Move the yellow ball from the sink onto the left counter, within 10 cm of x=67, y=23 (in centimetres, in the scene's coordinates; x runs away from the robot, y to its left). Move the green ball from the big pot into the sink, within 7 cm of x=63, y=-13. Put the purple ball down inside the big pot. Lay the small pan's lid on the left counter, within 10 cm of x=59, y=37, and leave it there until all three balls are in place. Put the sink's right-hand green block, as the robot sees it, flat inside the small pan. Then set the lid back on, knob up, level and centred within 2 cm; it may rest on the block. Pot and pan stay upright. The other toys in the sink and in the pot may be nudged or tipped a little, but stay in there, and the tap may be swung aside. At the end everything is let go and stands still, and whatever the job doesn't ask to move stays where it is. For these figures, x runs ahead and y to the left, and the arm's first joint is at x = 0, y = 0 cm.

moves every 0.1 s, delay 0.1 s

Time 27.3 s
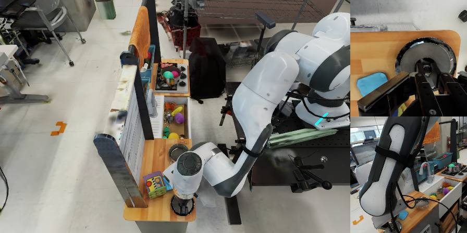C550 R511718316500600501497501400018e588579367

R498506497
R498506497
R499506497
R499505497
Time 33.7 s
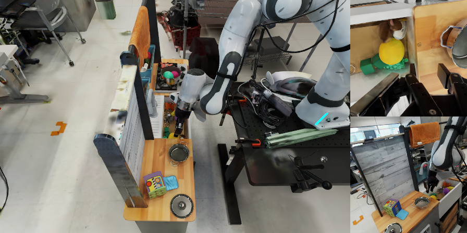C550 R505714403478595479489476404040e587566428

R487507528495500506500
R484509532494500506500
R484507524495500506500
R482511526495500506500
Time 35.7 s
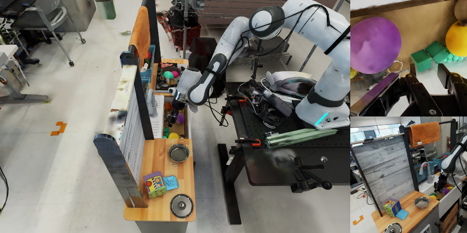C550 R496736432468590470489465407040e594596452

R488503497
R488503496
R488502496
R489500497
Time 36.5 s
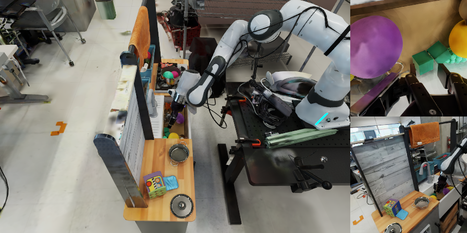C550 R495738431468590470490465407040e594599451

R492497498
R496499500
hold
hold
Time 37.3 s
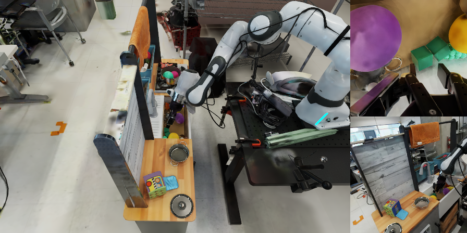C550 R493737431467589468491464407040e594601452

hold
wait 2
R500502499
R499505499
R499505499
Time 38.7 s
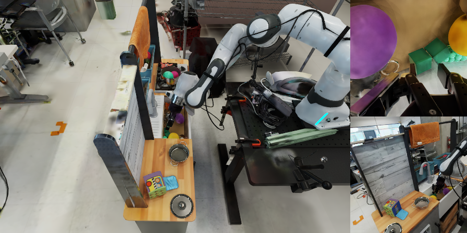C550 R492740429467589468491463408040e594604451

R493511500e494509488
R493511501e494509488
R494510501
R494510501
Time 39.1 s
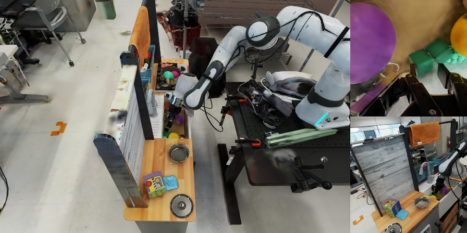C550 R491742429467589468490463408040e593606449

R495509502
R496509502
R496508502
R496508502
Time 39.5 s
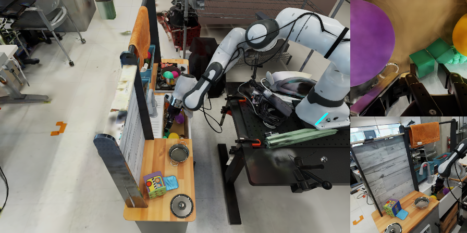C550 R490743429467589468490463408040e593607448

R496507502
R497506502
R497505502
R498505502
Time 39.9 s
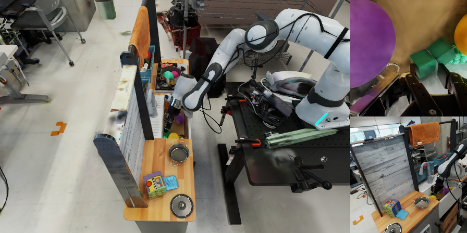C550 R490744429467589468490463408040e592608447

R498505502
R499505501
R500504501
R501504500
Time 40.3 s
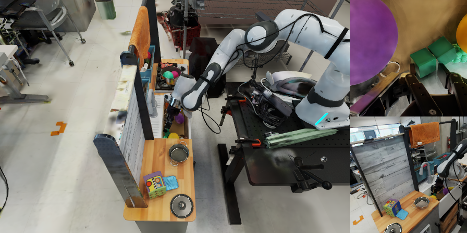C550 R489744429467589468491464407040e592608447

R500500500
R500500500
hold
hold
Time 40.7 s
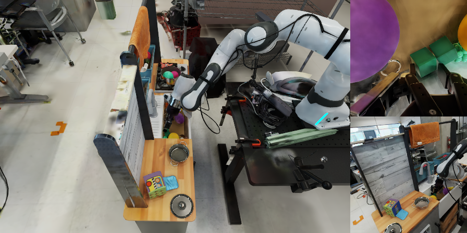C550 R488744429467589469491464407040e592608446

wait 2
R502498500
R502496500
R503496500
R503496500
R503497500
R503499500
R503500500
R504501500
R504501500
R504502500
R504502500
R503503500e498498497
R504503500e498498497
R503503500
R504502499
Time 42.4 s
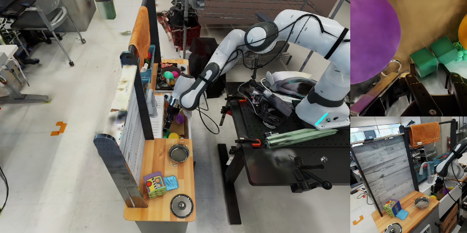C550 R488744430466588468491463408040e591608446

R504502499
R504502499
R504502499
R504502499
R504502499
R505502500
R505502501
R505502503
R506503505
R506503506
R507503508
R507503509
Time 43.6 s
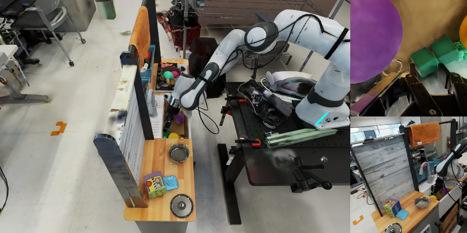C550 R488744430466589468491463408040e591608446

R508503509
R508502508
R508502509
R508502509
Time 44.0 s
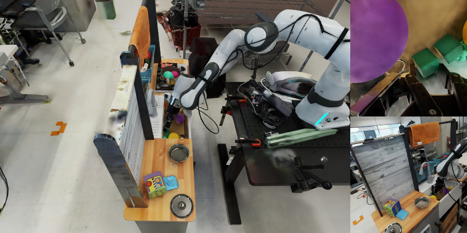C550 R488744431466589469491464407040e591608446

R508502509e500496502
R507502508e500496501
R507502508
R507502508
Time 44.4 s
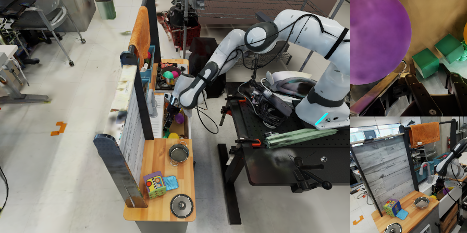C550 R489745432466588468491463408041e591608446

R507502508
R507502508
R507502508
R507501508
R507501508
R507501508501500498482
R507501508501500498482
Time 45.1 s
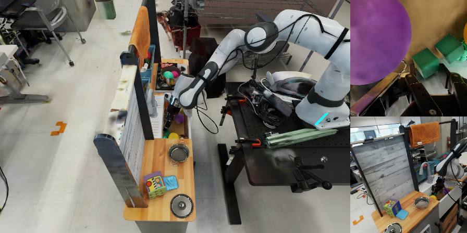C550 R489745432466588468491462408040e591608446

R507502508501500498482
R509502510502500498488
R509502510502500498488
R509502510502500498488
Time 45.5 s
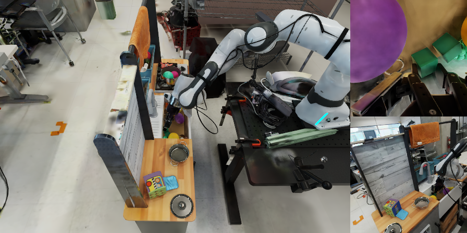C550 R488744431466588467491462408034e591608445

R509502510
R509502510
R509502510
R509502510
R508499509
R507497507
R507494506503500497490
R508490505504501497490
R510488504505502496490
R512485503507503495490
R514483502508504494490
R515482501508504494490
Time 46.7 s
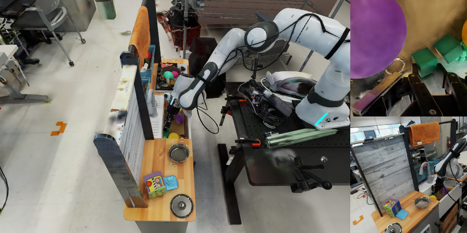C550 R489744431468591472490467406034e589605443

R514482501507504495490
R513483503506503496490
R511484504504503498490
R509486505502503499490
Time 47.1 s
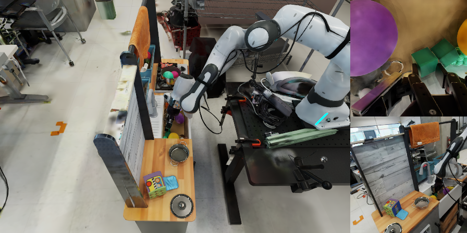C550 R491742430472593478488474404034e586600439

R508487505501503499490
R507488504501503499490
R506488503500503499490
R506489501
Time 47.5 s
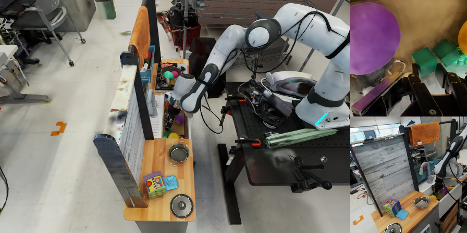C550 R491741432471593479487475404033e586598439

R507493498
R507497497
R506501497
R503503498
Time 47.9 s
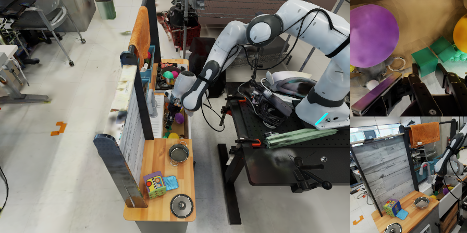C550 R493738432472594479485474404033e586595439

R500503499
R498502500
R497502500
R497502500
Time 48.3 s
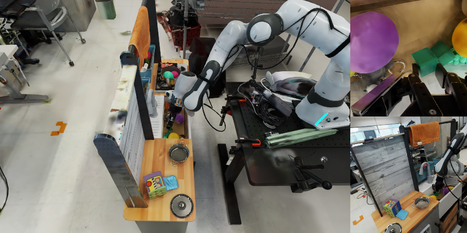C550 R494739432472594479485474405033e586594439

R497502500
R497502500
R497502500
R497502500
R497502500
R497502500
R497502500
R497502500
R498502500
R499502499
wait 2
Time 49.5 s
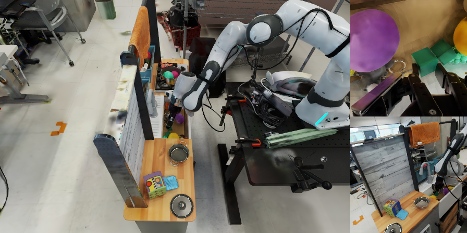C550 R493739432472594479485474405033e586595439

hold
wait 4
R502500500499494501490
R504500499498488502490
R505500499496484502490
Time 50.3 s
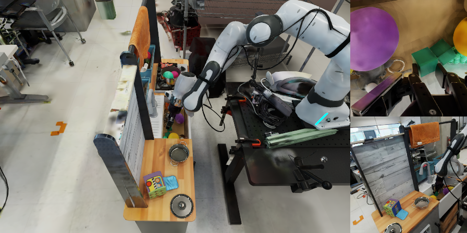C550 R493739431472593478490474404033e587596441

R506501500495482502490
R506501500495481502490
R505502499495480502490
R504503496495480502490
